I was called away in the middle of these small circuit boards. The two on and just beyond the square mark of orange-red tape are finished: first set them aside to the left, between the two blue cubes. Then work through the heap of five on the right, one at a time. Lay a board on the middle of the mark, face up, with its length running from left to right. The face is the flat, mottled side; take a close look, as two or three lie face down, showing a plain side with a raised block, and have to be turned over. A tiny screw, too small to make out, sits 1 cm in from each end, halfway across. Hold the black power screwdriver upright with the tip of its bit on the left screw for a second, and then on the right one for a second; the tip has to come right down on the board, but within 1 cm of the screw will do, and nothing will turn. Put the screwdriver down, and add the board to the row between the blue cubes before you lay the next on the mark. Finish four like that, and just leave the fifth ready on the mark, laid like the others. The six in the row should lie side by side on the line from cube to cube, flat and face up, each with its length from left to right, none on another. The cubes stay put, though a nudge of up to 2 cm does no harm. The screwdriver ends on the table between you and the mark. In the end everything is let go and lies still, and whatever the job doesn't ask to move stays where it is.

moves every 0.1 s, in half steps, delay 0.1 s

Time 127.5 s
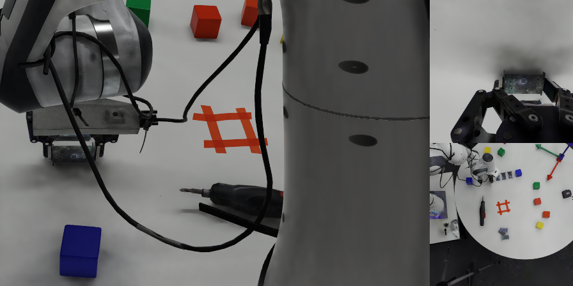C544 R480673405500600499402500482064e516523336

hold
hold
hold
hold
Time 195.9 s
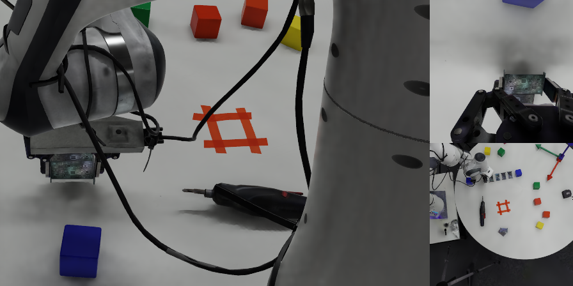C544 R482671392499600499402499481064e521516331

R506522494
R504508496
hold
R502496498
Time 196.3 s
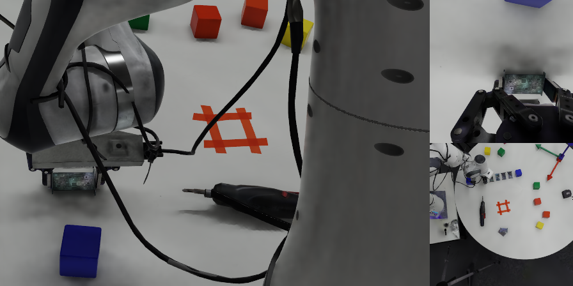C544 R483674391499600499402499481064e519518333

R502496498
R504498496
R504498496
R504498496
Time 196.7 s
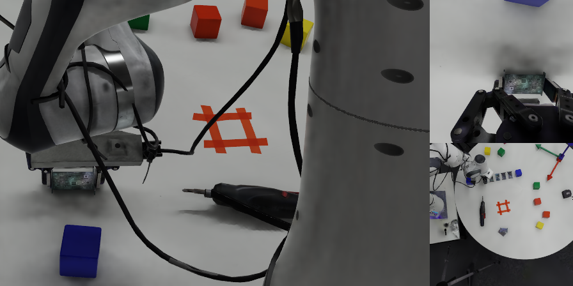C544 R482674392499600499402499482064e519518333

R504498496
R504498496
R504498496
R504498494
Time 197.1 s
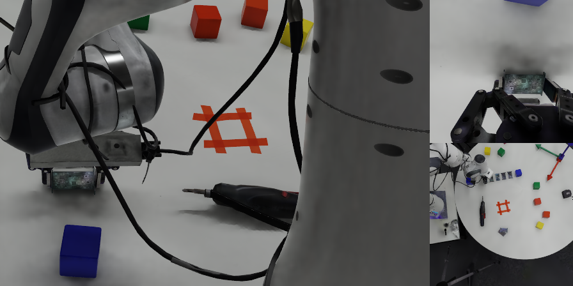C544 R482674392500600500402500483064e519518333

R502498496
R502496496
R500496498
R500496498
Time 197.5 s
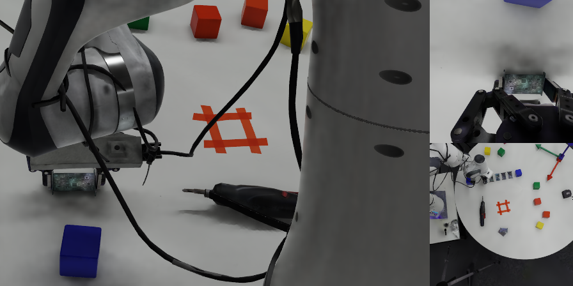C544 R483674391500600500402500482064e519518333

R500496498
R500496498500500500521
R500496500500500500521
R500498500500500500521
R502498500500500498515
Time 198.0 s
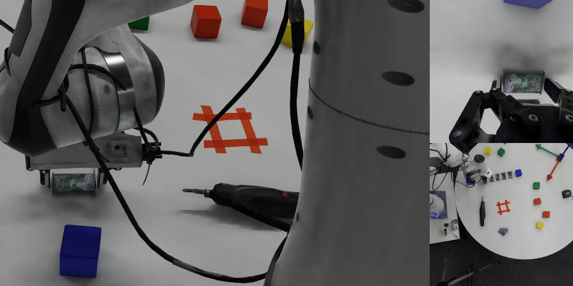C544 R483674391500600500402500482074e519518332

R502500500498500498507
hold
hold
hold
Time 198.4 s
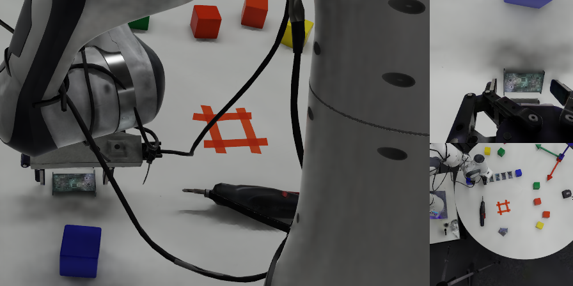C544 R483674391500600500402500482085e519518332

hold
hold
hold
hold
R498486504
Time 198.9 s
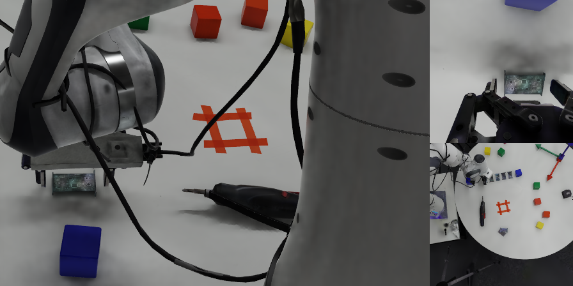C544 R483674391501600499402500482085e519518332

R498472504
R502440504
R508414504500504502500
R536416515500516500500
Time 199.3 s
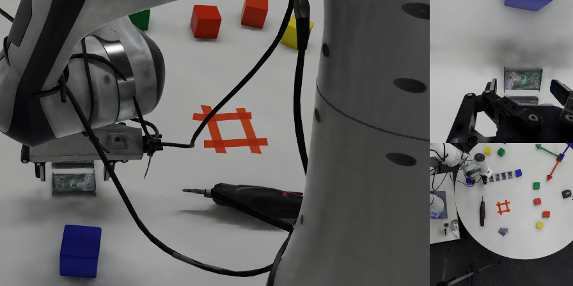C544 R483670391501600499402501483085e521516330

R563428522498528500500
R605458533496546500500
R635482542492560502500
R651496548492568502500
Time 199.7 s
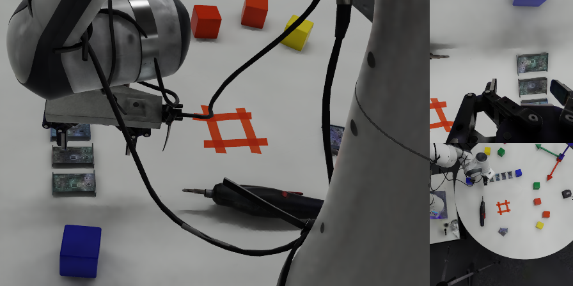C544 R495658398502600497400502502085e528511324

R655502552490572502500
R651502554490574500500
R642500560490574502500
R640502566492574502500
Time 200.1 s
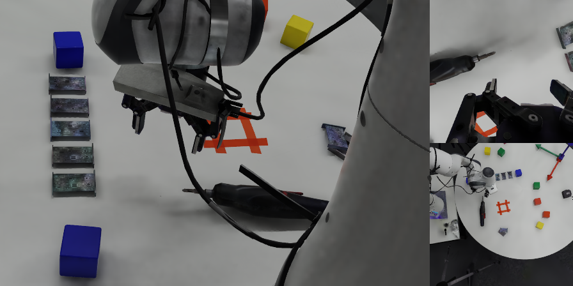C544 R518657404500600493406503534085e533511326

R640508570492574500500
R642514574490574500500
R642518576490576500500
R644520580490576500500
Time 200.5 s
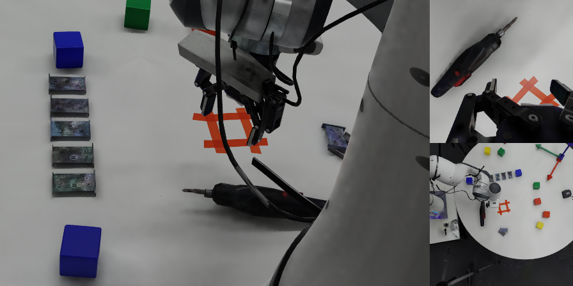C544 R541655412497599489426505567085e538512330

R646522580490574498500
R648524582488574498500
R648524584488574500500
R648526586490574500500
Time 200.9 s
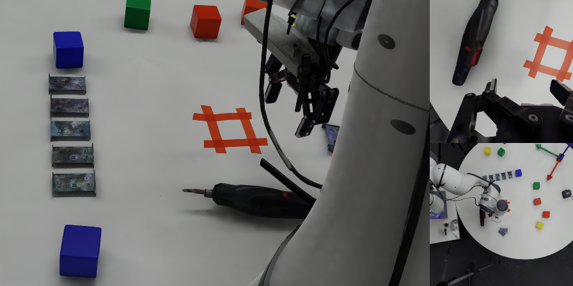C544 R567653422492599486462510592085e543518340

R648528586490574500500
R630534577490564500500
R612538571492554500500
R575554556494538500500
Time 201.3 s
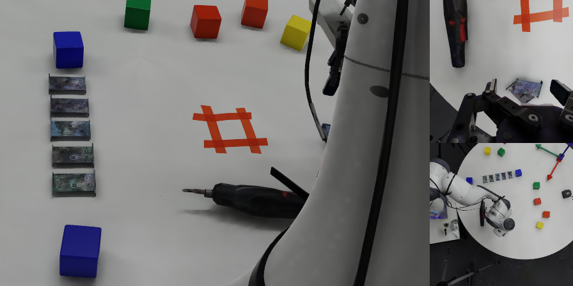C544 R588653431488598485495514599085e548526349

R545566545496524500500
R519568533498512500500
R507562524498506502500
R503546520
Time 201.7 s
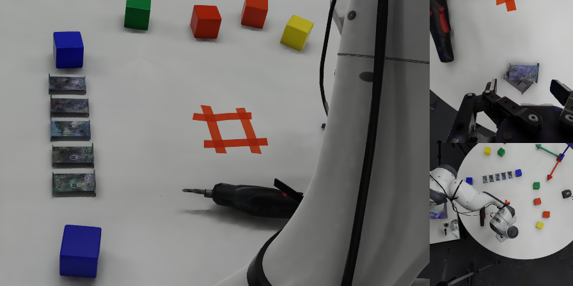C544 R594658434488598484504516599085e551532354

R502534518
R502526516
R502522514
R502524512
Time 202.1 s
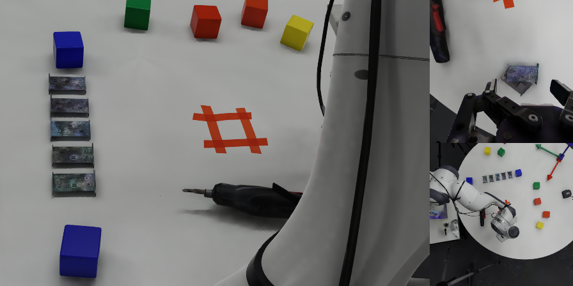C544 R594660435488598484504517598085e551534356

R502524512
R502524510
R502518508
R502510506
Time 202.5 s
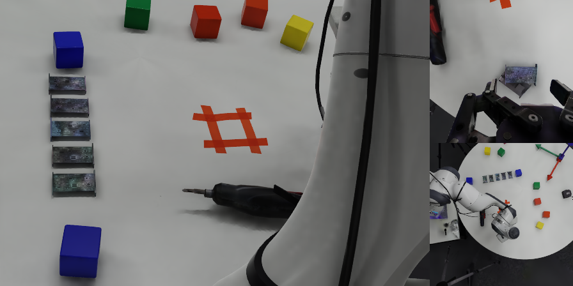C544 R594662436487598484506517598085e551535357

R500502504
hold
R498494500
R498496498
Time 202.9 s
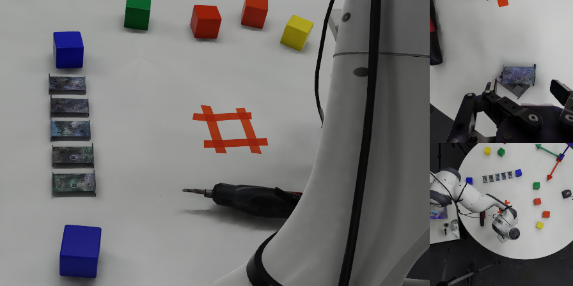C544 R594663437486598484506517598085e552537358

R498496496
R498496496
R498496496
R498496496
R498498496
R498498496
R498500496
R498504494
R498514494500500498500
R498522492
R498534492
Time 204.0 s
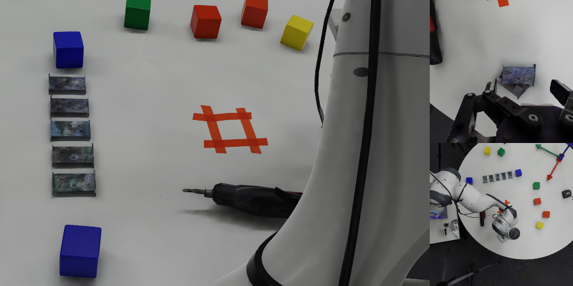C544 R594664437486598484505517598085e552537358

R500544492502500496500
R504550494
R506550494502500494500
R506542498
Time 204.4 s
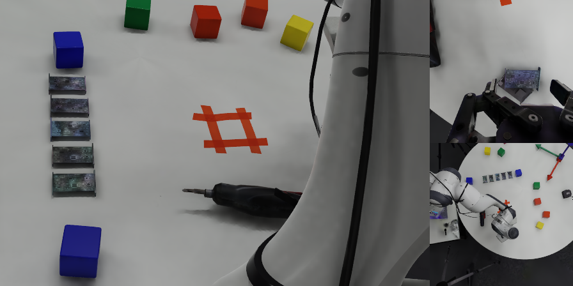C544 R593668435487598484505517598085e552538358

R506534500
R506524502
R506518502
R506514502
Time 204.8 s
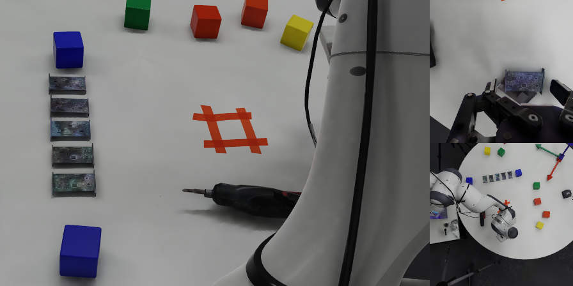C544 R593671435487598484505517598085e552539359

R504514502
R504514502
R504514502
R504514502500500496460
R502510502500500498460
